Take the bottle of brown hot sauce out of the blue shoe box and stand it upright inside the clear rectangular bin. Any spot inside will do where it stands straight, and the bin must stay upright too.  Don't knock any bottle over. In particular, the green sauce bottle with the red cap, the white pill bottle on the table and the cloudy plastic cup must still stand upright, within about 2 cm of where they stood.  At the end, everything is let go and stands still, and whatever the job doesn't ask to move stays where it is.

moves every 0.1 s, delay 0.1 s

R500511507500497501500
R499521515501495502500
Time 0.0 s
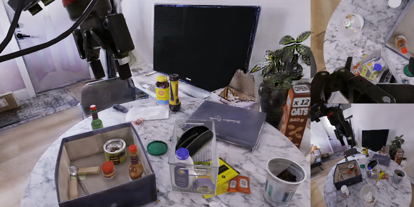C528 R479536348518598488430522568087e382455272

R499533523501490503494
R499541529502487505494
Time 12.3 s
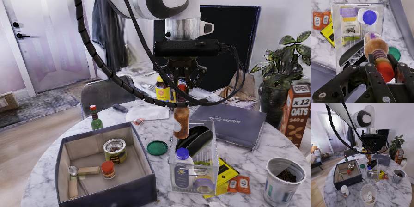C528 R517572395499600499401499516026e432466322

R504541498
R503544497
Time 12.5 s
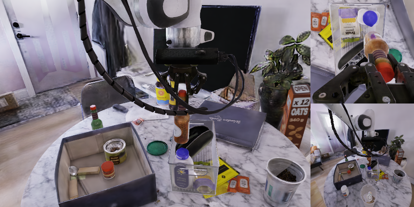C528 R517579395498600498401499517026e434467323

R503544497
R502535497
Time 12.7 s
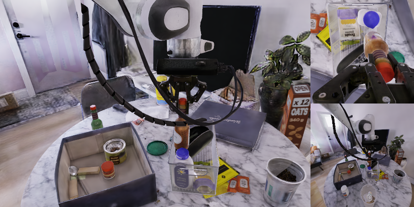C528 R517584394498600498401499517026e435469325

R502539497
R501540497
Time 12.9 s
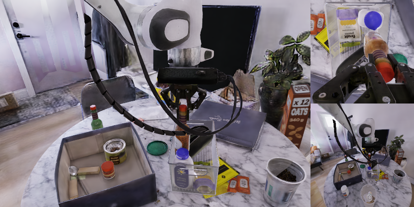C528 R518590394499600497402499517026e436471326

R501535498
R500535498
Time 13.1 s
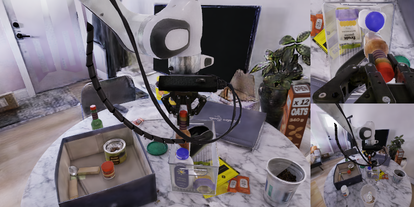C528 R518595394499600497402499517026e438472328

R500532498
R500528499
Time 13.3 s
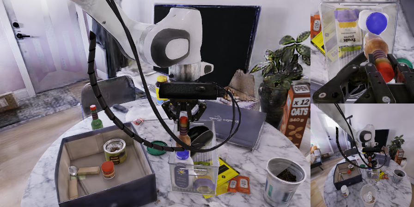C528 R518599393499600497402499517026e439474329

R499525499
R499519500
